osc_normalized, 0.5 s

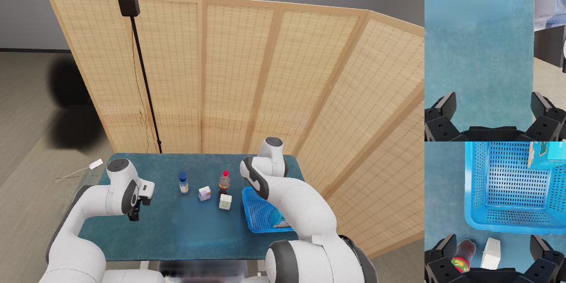R 476 -264 272, 3 0 -100, -99 -15 -3, 85. L 297 292 298, 0 0 -100, -100 0 0, 85. Camera -85 -13 1155, 69 0 -72, 3 -100 3

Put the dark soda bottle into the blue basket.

[0.145, 0.294, 0.071, 0.003, 0.008, 0.015, -0.99, 0.000, 0.000, 0.000, 0.000, 0.000, 0.000, -1.00]
